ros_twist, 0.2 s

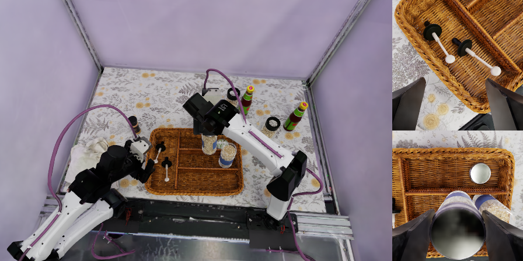R 281 -34 224, 57 -2 -82, 4 -100 6, 59. L 156 195 160, 65 -50 -58, -61 -79 0, 76. Camera -156 2 990, 49 2 -87, 6 -100 2

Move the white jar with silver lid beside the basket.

right_twist: {linear: {x: -0.074, y: 0.008, z: -0.038}, angular: {x: 0.03, y: 0.01, z: 0.01}}
right_gripper: {position: 0.018}
left_twist: {linear: {x: 0.000, y: 0.000, z: 0.000}, angular: {x: 0.00, y: 0.00, z: 0.00}}
left_gripper: {position: 0.076}
